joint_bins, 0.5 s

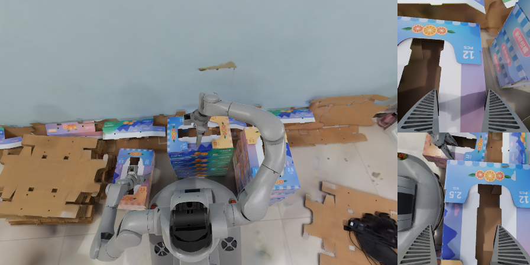R joints 76 -31 -117 -101 60 -50 57, 485 -44 633, 1 18 -98, 100 5 2, 119. L joints 78 38 -13 -119 -47 62 4, 411 343 263, 50 -12 -85, -12 -99 7, 94. Camera -142 -30 1746, 50 -2 -86, -7 -100 -1

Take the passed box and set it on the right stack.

120 87 127 115 108 185 127 255 162 124 111 82 134 110 148 187
